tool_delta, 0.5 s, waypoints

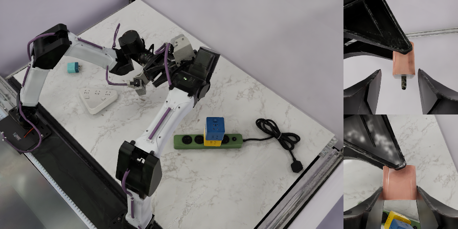R 55 882 745, -19 52 83, 88 -28 38, 42. L 32 889 774, 68 -14 -72, 28 96 8, 49. Camera 1175, 0 83 56, 100 0 0

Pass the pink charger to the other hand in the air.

R500500500500500500458 L492504507500498500499
